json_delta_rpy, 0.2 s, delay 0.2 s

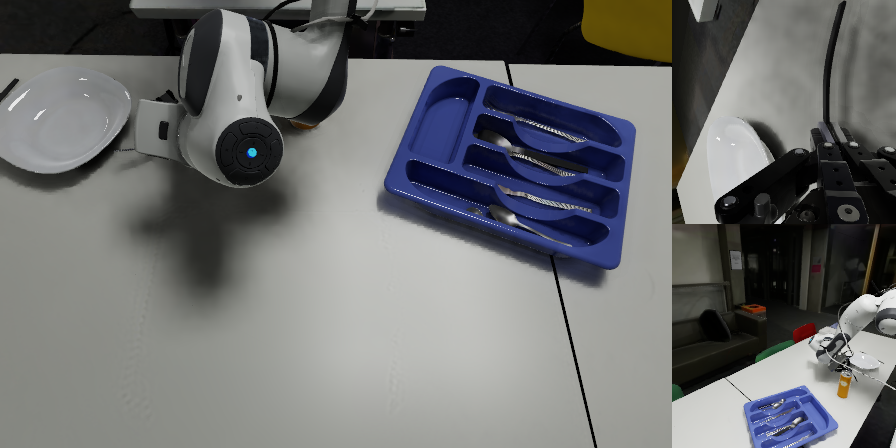R 466 -153 34, -61 -49 -62, 40 49 -77, 3. Camera 927 94 596, -45 1 -89, 0 100 1

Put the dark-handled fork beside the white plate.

{"arm": {"position": {"x": -0.1, "y": 0.0, "z": -8.0}, "rotation": {"roll": 0.1, "pitch": 0.2, "yaw": 0.2}, "grip": 0.00}}
